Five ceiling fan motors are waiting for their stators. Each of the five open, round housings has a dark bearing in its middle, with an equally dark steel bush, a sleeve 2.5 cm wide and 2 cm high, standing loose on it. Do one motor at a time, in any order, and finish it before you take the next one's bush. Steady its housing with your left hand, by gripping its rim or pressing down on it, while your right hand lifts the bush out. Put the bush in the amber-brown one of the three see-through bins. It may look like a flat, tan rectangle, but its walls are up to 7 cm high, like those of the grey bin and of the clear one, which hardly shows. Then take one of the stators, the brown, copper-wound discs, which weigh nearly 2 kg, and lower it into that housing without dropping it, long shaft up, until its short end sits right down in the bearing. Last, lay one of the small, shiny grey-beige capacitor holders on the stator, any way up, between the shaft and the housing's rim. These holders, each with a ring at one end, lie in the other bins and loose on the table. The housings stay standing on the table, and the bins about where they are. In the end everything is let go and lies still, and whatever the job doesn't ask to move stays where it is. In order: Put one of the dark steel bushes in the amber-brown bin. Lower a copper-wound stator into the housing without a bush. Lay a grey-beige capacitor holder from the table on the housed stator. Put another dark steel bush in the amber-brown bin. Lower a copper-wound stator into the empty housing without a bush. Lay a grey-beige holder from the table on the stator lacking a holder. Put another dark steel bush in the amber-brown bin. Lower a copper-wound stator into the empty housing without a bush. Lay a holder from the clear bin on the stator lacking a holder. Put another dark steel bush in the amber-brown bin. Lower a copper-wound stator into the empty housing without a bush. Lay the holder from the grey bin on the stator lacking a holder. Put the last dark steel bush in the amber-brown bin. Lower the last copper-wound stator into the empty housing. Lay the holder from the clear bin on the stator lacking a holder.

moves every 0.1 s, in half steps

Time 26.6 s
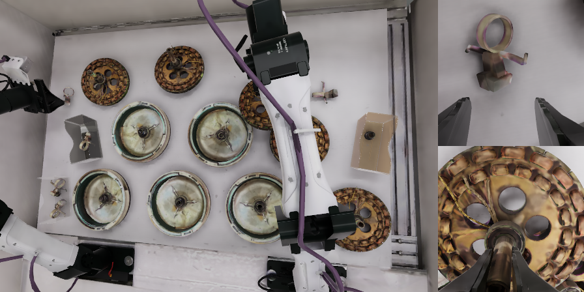C578 R507643301496595531600501508014 L336659307512584553598500478046

R492354502536500502490
R496354502538500502490
R484356495536510504490
R469364484532520504490
R448376473531532508490
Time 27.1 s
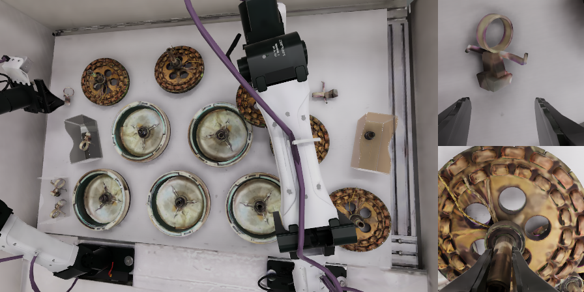C578 R505636301500593537600499502014 L336659307512584553598500478046

R432394466529538510490
R423412456527546512490
R423432450525550515490
R429448452525556513490
R438458460527558512490
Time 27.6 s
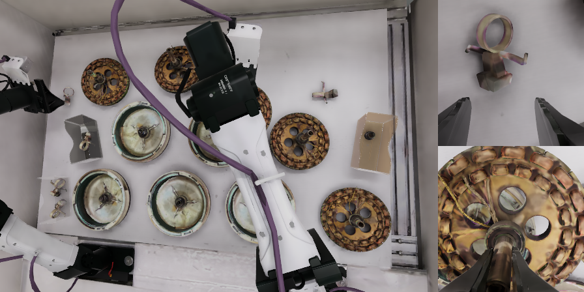C578 R489630289506592539598502480014 L336659307512584553598500478046

R444462471531562510490
R451464479533562510490
R457464486535562508490
R461466488537558508490
R470470494536554506490
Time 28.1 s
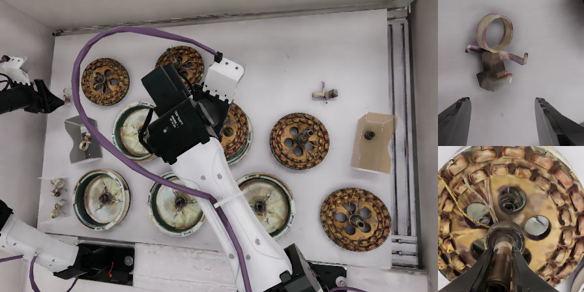C578 R476635279516590540588505453014 L336659307512584553598500478046

R480474495534550504490
R494466506530540502490
R505466514530532500490
R511468517528526498490
R515472517528520496490
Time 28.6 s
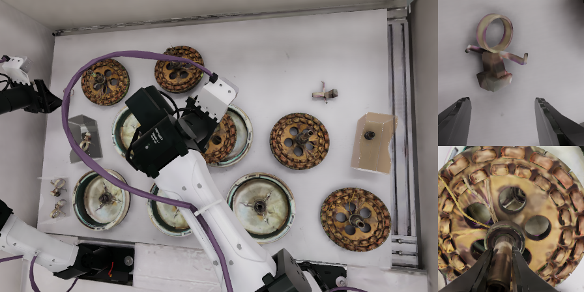C578 R470638276520589540580509440014 L336659307512584553598500478046

R519474519526516495490
R519470521526512495490
R513464523528508496490
R509454525528506498490
R509454525528506498490
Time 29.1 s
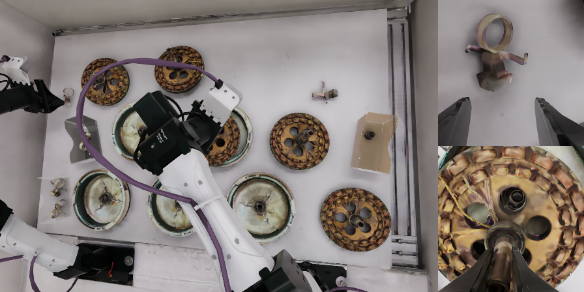C578 R472643275523589539577507437014 L336659307512584553598500478046

R511454523528506498490
R513458521526506497490
R515460519526506497490
R515462519524506495490
R513462519524506495490
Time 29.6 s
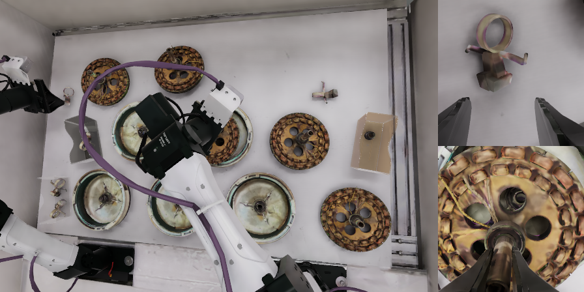C578 R472643275522589541577510437014 L336659307512584553598500478046

R513462521522506495490
R513462521522506495490
R513462521522506495490
R513462521522506495490
R513464521522506495490
R513466521520504495490
R511468521518504495490
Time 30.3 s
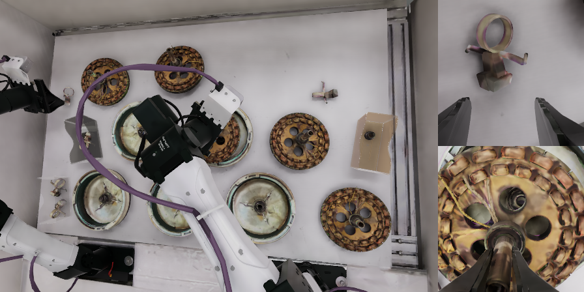C578 R472641275524586545577512437014 L336659307512584553598500478046

R509476520514504497490
R505486516510502497490
R501496510
R498500506
R498500504
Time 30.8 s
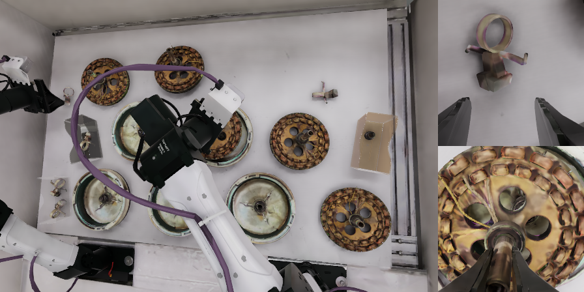C578 R473638277525584549576514437014 L336659307512584553598500478046

R498502504
R498502504
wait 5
R502504502
R504506502498502498490
R510510499
R512514499496504496490
R516518497496504494490
R518524495494504492490
R518528493494504492490
R519532489491504490490
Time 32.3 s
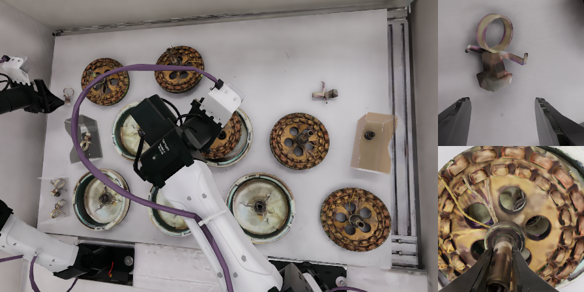C578 R473638277525583549576514437014 L336659307512584553598500478046

R519536487489504491490
R519536485489504491490
R517532487490504493490
R517532487490504493490
R515528489492504492490
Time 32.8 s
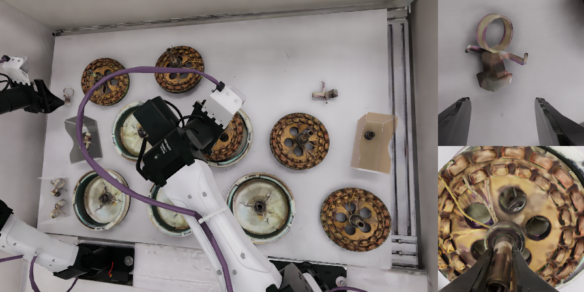C578 R474640276527584548576512436014 L336659307512584553598500478046

R515526489492504492490
R515526489492504492490
R515526489492504492490
R515524489492502492490
R512520491494502494490
R510516493494502496490
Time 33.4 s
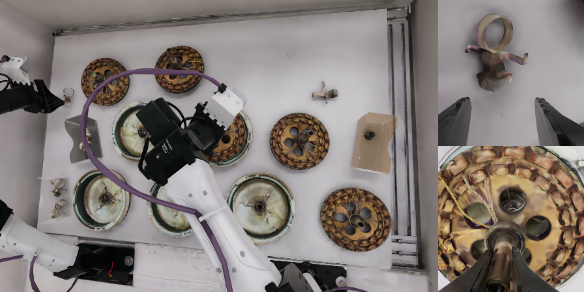C578 R475642275528584546576510436014 L336659307512584553598500478046

R508512496
R506508498
R504508496
R502508496
R500508496
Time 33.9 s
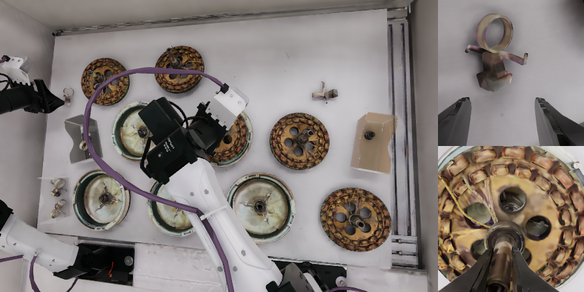C578 R476643275529584545575509435014 L336659307512584553598500478046

R500506496
R498506498
R498506498
R498506500
R498504500
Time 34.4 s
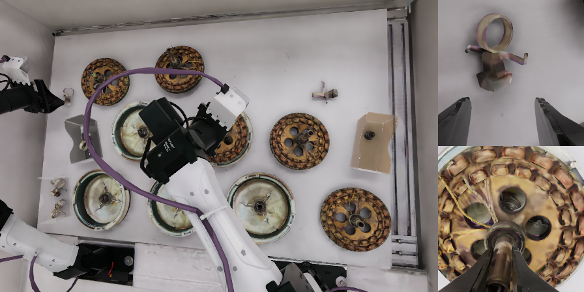C578 R476643275530584545575508435014 L336659307512584553598500478046

R498504500
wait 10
R496502500
R496502498
R494504498
R494506498500498498490
R496510500
R498516500498500496490
R498522500496500496490
R498526500494500496490
R496530502494500496490
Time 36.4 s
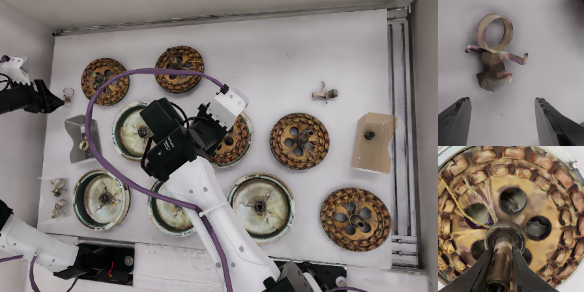C578 R477644275531585543576506435014 L336659307512584553598500478046

R496528502496500496490
R494530502496500496490
R494536502494500496490
R496540502494500496490
R496544502492500494490
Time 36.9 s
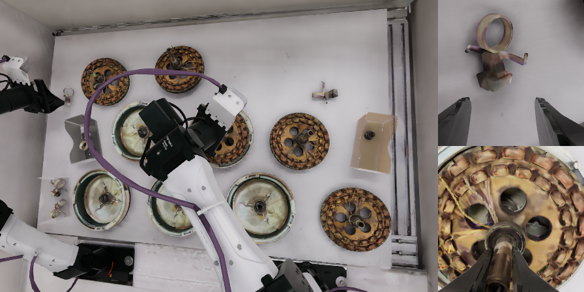C578 R476645275532584543576505436014 L336659307512584553598500478046

R496546502492502496490
R496548502492502496490
R498548500492502496490
R496548498490502497490
R496546496490500497490
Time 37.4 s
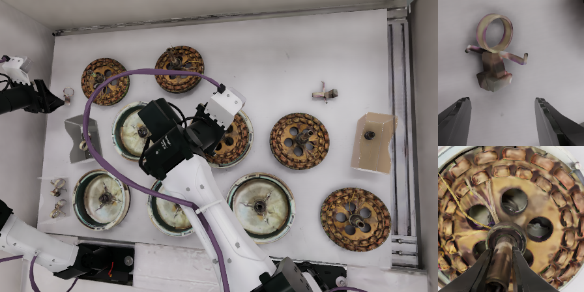C578 R476645275532584544577504436014 L336659307512584553598500478046

R496546496490500497490
R498546496490502499490
R498546496490502499490
R498544496490502499490
R496542494492502498490
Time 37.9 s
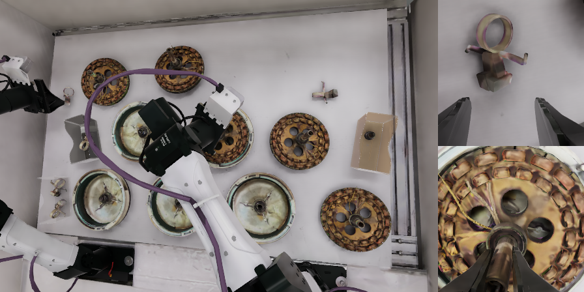C578 R475647276533584544577503436014 L336659307512584553598500478046

R499530490492502500490
R505522484490502501490
R505500482492498502490
R500500500500500500490
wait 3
R500500500500500500533 L496504500504500502500
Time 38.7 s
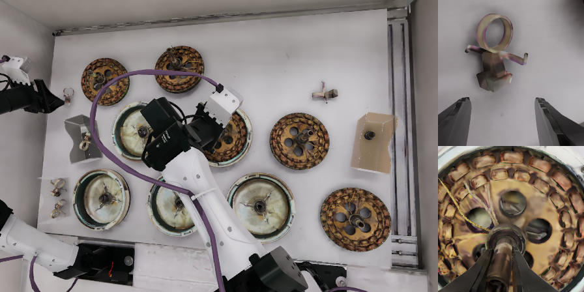C578 R475650277534583543576502435015 L336659307512584553598500478046

R500500500500500500533 L492510498506500504500
R500500498498500500529 L488518501519500511500
R509508479488498495500 L486512507533502516500
R514514469484496493500 L483502517539502520500
R514514469484496493500 L476472537545502523500
